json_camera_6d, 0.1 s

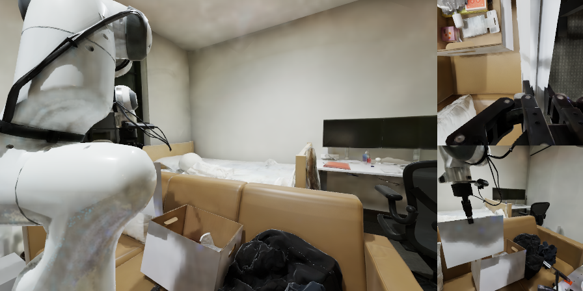R -401 81 811, 13 99 1, -50 7 -86, 12. Camera 721, -1 -100 -8
{"arm": {"position": [-0.401, 0.081, 0.811], "rotation": [0.854, -0.110, -0.508, -0.503, 0.071, -0.861], "gripper": 0.012}}

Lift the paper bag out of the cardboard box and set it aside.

{"arm": {"position": [-0.401, 0.084, 0.811], "rotation": [0.855, -0.111, -0.506, -0.502, 0.066, -0.862], "gripper": 0.000}}
